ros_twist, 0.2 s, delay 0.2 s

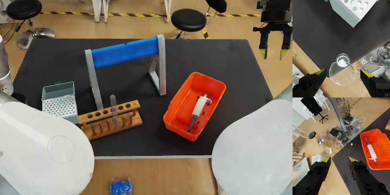R 655 -413 323, -61 1 -79, 53 74 -41, 46. L 517 490 89, -20 15 -97, -61 -79 0, 80. Camera 58 23 856, 63 -3 -78, -3 -100 2

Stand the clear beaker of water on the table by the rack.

right_twist: {linear: {x: 0.000, y: 0.000, z: 0.000}, angular: {x: 0.00, y: 0.00, z: 0.00}}
right_gripper: {position: 0.046}
left_twist: {linear: {x: -0.001, y: 0.001, z: -0.019}, angular: {x: 0.00, y: 0.00, z: 0.00}}
left_gripper: {position: 0.080}
